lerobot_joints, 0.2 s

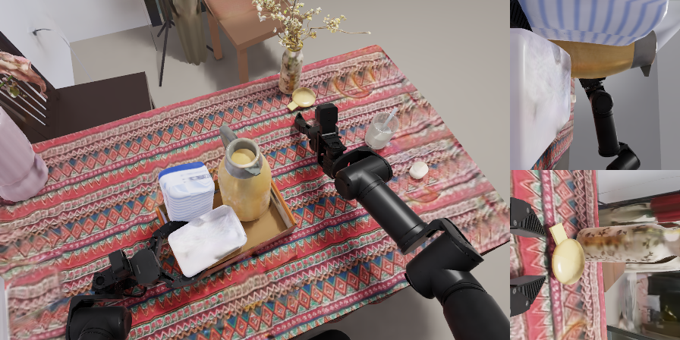R joints -43 -27 35 -51 -50 14 -17, 751 -360 27, 87 -15 -48, -17 -99 0, 49. L joints -47 37 -81 -51 71 -39 -67, 469 69 88, 9 -100 0, -100 -9 0, 104. Camera 222 31 925, 41 -16 -90, -37 -93 0
{"right_j1.pos": -43.0, "right_j2.pos": -27.0, "right_j3.pos": 35.5, "right_j4.pos": -50.7, "right_j5.pos": -50.0, "right_j6.pos": 13.8, "right_j7.pos": -16.9, "right_grip.pos": 45, "left_j1.pos": -46.8, "left_j2.pos": 36.7, "left_j3.pos": -80.7, "left_j4.pos": -50.6, "left_j5.pos": 71.4, "left_j6.pos": -39.1, "left_j7.pos": -67.3, "left_grip.pos": 97}

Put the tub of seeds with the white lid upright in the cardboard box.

{"right_j1.pos": -43.0, "right_j2.pos": -27.0, "right_j3.pos": 35.5, "right_j4.pos": -50.7, "right_j5.pos": -50.0, "right_j6.pos": 13.8, "right_j7.pos": -16.9, "right_grip.pos": 47, "left_j1.pos": -46.9, "left_j2.pos": 37.1, "left_j3.pos": -80.9, "left_j4.pos": -51.1, "left_j5.pos": 71.0, "left_j6.pos": -38.9, "left_j7.pos": -66.9, "left_grip.pos": 100}
